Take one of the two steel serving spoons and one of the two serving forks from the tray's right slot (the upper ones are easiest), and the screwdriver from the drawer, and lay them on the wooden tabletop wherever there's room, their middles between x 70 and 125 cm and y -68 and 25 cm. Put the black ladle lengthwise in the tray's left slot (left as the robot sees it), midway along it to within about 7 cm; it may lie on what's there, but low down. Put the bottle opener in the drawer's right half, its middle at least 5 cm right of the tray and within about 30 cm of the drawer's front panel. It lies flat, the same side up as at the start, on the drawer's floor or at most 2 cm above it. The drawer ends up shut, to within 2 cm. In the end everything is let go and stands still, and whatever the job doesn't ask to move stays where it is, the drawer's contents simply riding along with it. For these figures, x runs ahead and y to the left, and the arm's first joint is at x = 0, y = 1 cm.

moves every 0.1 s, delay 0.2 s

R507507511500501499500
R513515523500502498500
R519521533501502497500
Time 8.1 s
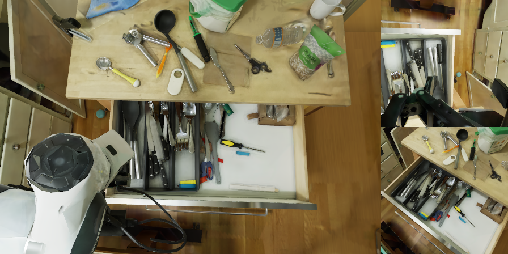C578 R445657249479597493402479506087e440592138

R524525539500503497500
R527526541500503497500
R529523543500502496500
R530521544500502496500
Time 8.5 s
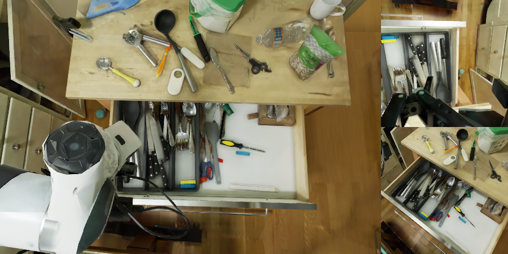C578 R449664258480598494402481509087e440591144

R529520544500501496500
R529520544500501496500
R529520545500501496500
R530520545500501496500
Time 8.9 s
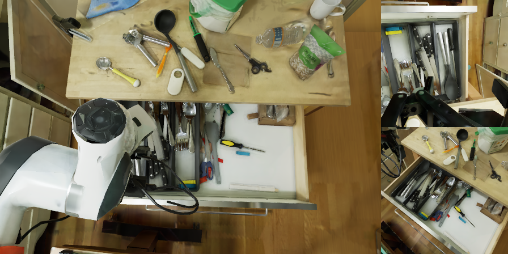C578 R456672269483598495402483513087e442590156

R530520545501501496500
R530521545501501496500
R530521545501501495500
R529521545500501495500
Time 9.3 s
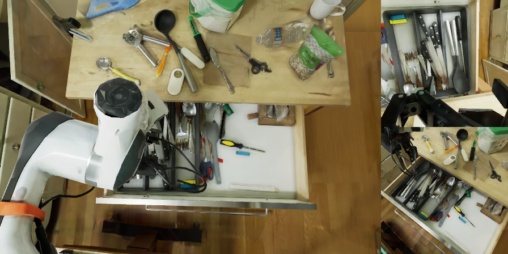C578 R463680281486599497402486515087e443592169

R529521545500501496500
R530521546500502496500
R530522546500502496500
R530522547501502496500
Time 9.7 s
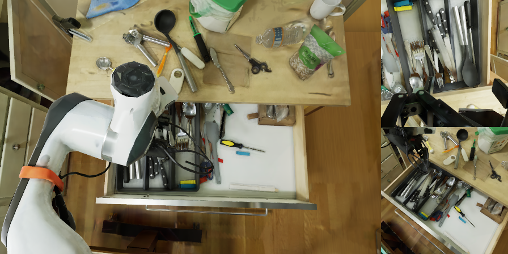C578 R469686291488599497402489517087e445594180

R529522547501502496500
R528522547501502496500
R526523547501502496500
R525524548501503496500
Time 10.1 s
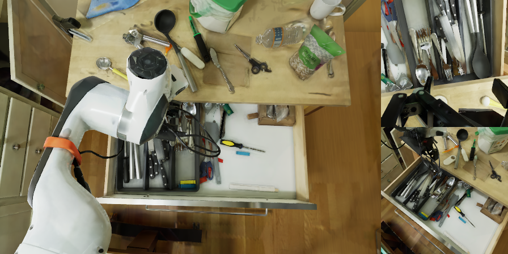C578 R476695303492600498402492520087e447600193

R524524548501503496500
R522525549501503496490
R520526549501504496490
R517526547501504496491
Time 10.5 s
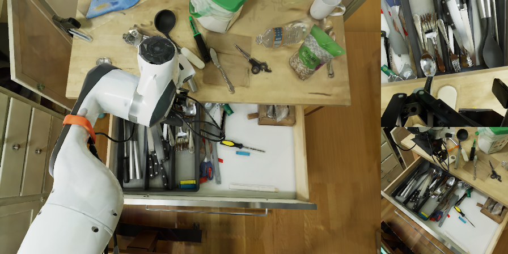C578 R481701313495600498402495521086e449607202

R514519538501503497500
R512516534501503498487
R510513531501503498487
R509510528501503498487
